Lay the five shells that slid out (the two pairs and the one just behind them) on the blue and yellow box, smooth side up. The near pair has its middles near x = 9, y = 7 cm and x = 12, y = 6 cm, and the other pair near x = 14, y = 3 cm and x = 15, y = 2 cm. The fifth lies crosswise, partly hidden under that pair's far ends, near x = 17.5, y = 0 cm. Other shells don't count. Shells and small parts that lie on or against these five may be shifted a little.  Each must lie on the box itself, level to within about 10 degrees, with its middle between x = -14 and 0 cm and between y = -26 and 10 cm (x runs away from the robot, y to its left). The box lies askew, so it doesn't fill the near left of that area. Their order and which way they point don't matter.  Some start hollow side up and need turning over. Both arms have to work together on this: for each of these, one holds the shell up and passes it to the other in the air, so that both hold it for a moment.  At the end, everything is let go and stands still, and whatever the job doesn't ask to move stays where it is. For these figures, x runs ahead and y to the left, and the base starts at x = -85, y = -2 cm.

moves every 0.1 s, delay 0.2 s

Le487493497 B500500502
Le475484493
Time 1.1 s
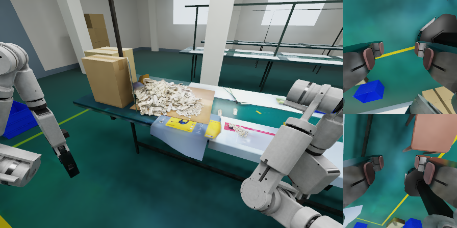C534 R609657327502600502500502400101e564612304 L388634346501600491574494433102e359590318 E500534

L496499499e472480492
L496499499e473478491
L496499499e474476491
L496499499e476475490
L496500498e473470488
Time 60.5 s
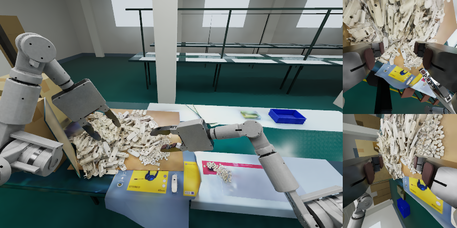C534 R483637386418547532543588482101e613633295 L418625392520596521577471556101e380586323 E500534

R487497496
R493499498
R492500498
R488500498500499500500
R486500496
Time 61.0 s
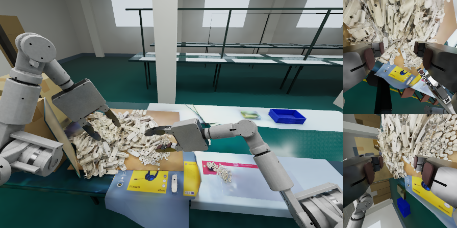C534 R477636385417547532543588483101e609633297 L418625392520596521577471556101e380586323 E500534

R486499496e486502498
R486499497e485502498
R486498497
R486500496500499500500
R492500497
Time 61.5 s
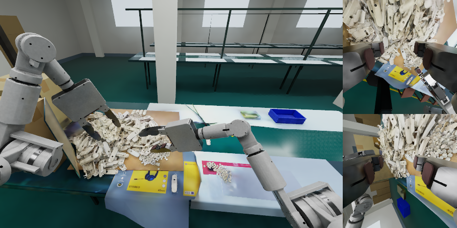C534 R469635384417547531544588484101e603633297 L418625392520596521577471556101e380586323 E500534

R492501498
R489502498
R487502496500499500500
R486502496
R486503496
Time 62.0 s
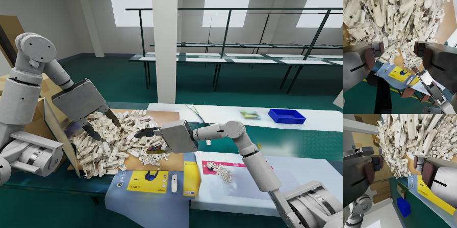C534 R464636382417547530544588484101e600633297 L418625392520596521577471556101e380586323 E500534

R487503496
R488502497500499500500e487501497
R492501498e489501497
R492501498
R492503497
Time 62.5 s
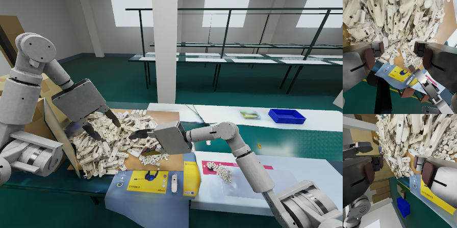C534 R457637381417547529544588485101e595633297 L418625392520596521577471556101e380586323 E500534

R492503497
R493503498
R494502499
R494502499500499500500
R495502498
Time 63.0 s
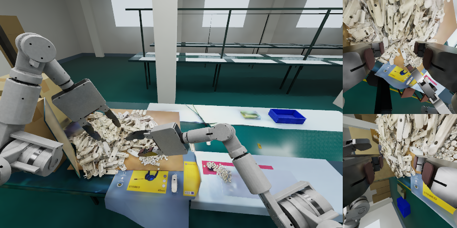C534 R453639380416547529544588485101e592633296 L418625392520596521577471556101e380586323 E500534

R496502498
R496502499
R496501499
R496501499
R497501499e494501497
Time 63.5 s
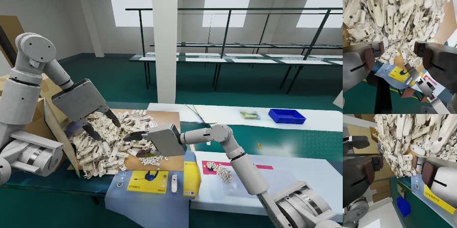C534 R451640379416547528544589485101e591633296 L418625392520596521577471556101e380586323 E500534

R497501499
R497500500
R498501500
R498501499
R498501499
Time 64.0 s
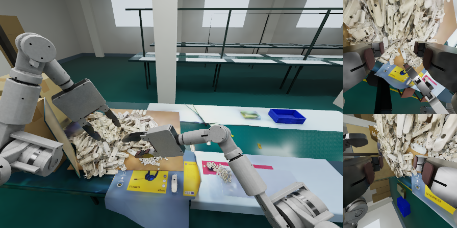C534 R449640378416547528544588485101e589633295 L418625392520596521577471556101e380586323 E500534

R498500499
R498500499
R498501500
R498501500
R498501499
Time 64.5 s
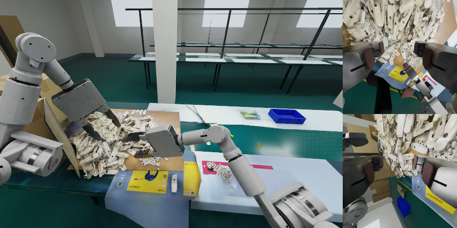C534 R448640378416547528544589485101e588633295 L418625392520596521577471556101e380586323 E500534

R497501499
R498501500
hold
hold
hold
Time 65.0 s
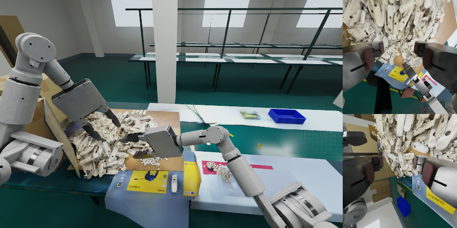C534 R447641378416547528544588485101e587633294 L418625392520596521577471556101e380586323 E500534

hold
R498501505
R497502511500502500500
R498501509
R497502508500502500500
R497505511500503500500
R497504509
R497506508500502500500
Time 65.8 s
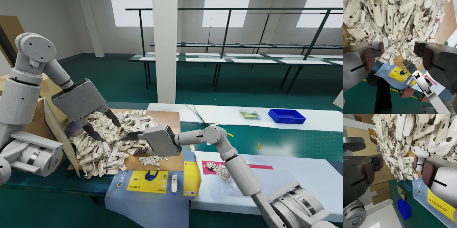C534 R446643383417547531544588483101e586633295 L418625392520596521577471556101e380586323 E500534

R497508509500503500500
R498507505
R499507502
R500509502
R500507501
